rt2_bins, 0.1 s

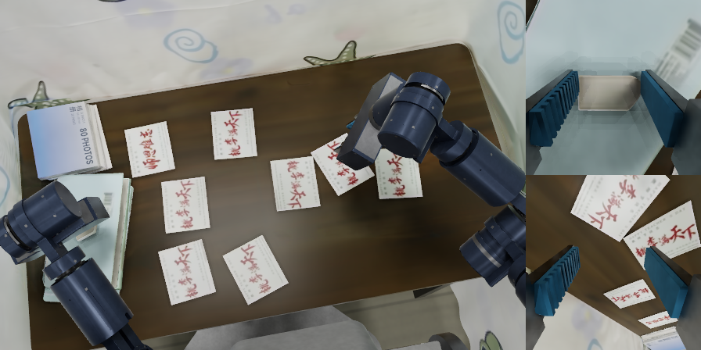R 474 -203 130, 18 22 -96, -79 61 -1, 49. L 410 329 60, 26 -8 -96, 30 -94 16, 44. Camera 82 31 1211, 31 -6 -95, -18 -98 0

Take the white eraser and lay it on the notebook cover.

0 128 128 128 128 128 128 124 128 128 127 128 128 128 143
